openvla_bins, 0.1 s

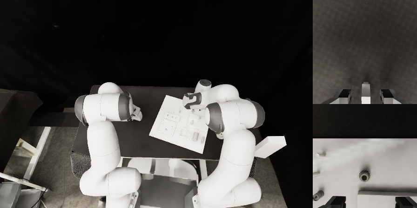R 287 30 1288, -2 56 83, 94 29 -17, 57. L -200 105 1298, -1 57 82, 95 26 -17, 34. Camera 1152, 1 -57 -82

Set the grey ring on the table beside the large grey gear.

127 129 130 127 128 128 187 128 128 128 128 128 128 110
